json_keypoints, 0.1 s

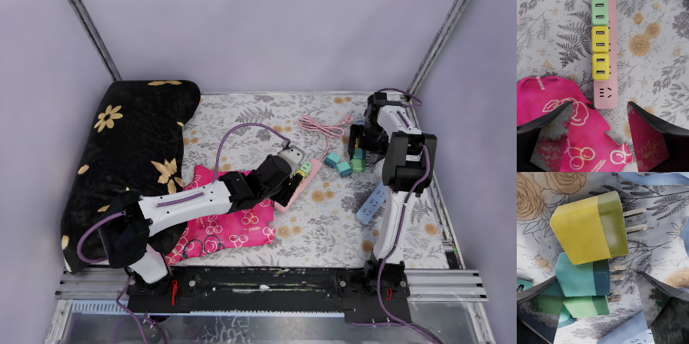R 434 -346 15, 14 -4 -99, -19 -98 1, 78. L 251 -46 147, 60 -47 -64, -63 -78 -2, 61. Camera -181 3 952, 51 2 -86, 1 -100 -2
{"right": {"points": [417.9, -341.5, 133.5, 443.9, -298.1, 14.1, 424.7, -394.4, 15.3]}, "left": {"points": [178.3, 11.1, 224.0, 225.3, -77.3, 146.4, 276.3, -14.0, 147.8]}}

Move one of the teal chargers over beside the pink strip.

{"right": {"points": [419.9, -337.1, 130.1, 443.8, -311.0, 11.9, 434.1, -367.7, 11.4]}, "left": {"points": [178.3, 11.1, 224.1, 225.0, -77.6, 146.4, 276.6, -13.7, 147.8]}}
